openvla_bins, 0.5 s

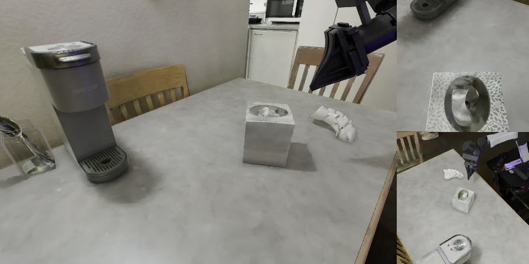R 263 -103 458, -80 41 44, 21 -49 84, 0. Camera 360, -4 -85 -52

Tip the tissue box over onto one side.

82 134 147 129 130 129 0
